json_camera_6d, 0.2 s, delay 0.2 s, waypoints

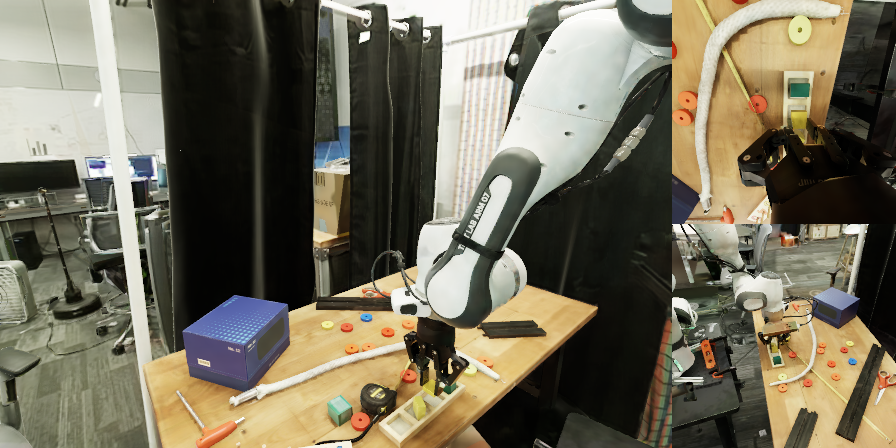R 195 326 677, 2 96 27, 63 19 -75, 27. Camera 541, -3 -97 -25
{"arm": {"position": [0.195, 0.326, 0.677], "rotation": [0.775, -0.184, 0.605, 0.632, 0.194, -0.750], "gripper": 0.027}}

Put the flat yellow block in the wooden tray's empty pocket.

{"arm": {"position": [0.194, 0.343, 0.685], "rotation": [0.778, -0.180, 0.602, 0.628, 0.196, -0.753], "gripper": 0.000}}
